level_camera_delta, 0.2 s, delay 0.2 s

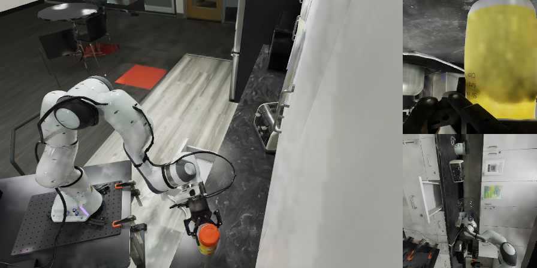R 26 912 396, 28 52 -81, 95 -1 32, 73. Camera 1050, 0 68 74, 100 0 0

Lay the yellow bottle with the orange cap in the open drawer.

R505498498501500501460
